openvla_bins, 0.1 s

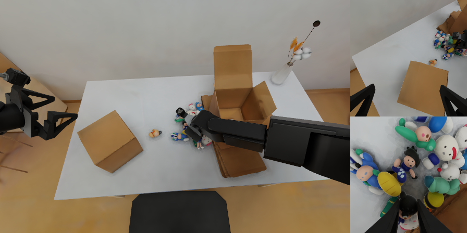R 90 61 679, -1 25 97, 64 -74 20, 26. L -312 -23 425, 43 -23 87, 83 49 -28, 99. Base. Camera 672, 0 -50 -87

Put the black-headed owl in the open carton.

124 125 120 128 127 127 54 128 128 128 128 128 128 252 128 128 128
